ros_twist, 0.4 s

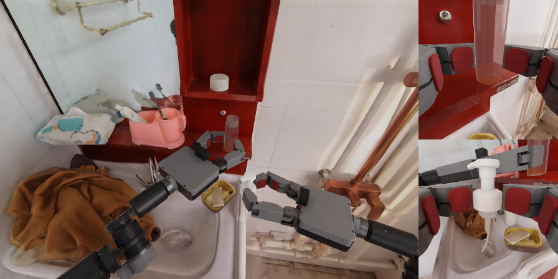R 439 -110 7, 47 88 -5, 86 -47 -20, 12. L 608 -91 47, 72 -69 0, -69 -72 -3, 11. Base. Camera 75 -1 475, 78 -1 -63, -1 -100 0

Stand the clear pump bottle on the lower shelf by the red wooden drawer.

right_twist: {linear: {x: -0.007, y: 0.025, z: -0.054}, angular: {x: 0.03, y: 0.11, z: -0.14}}
right_gripper: {position: 0.000}
left_twist: {linear: {x: 0.041, y: -0.019, z: -0.008}, angular: {x: 0.00, y: -0.01, z: 0.04}}
left_gripper: {position: 0.000}
cmd_vel: {linear: {x: 0.000, y: 0.000}, angular: {z: 0.002}}
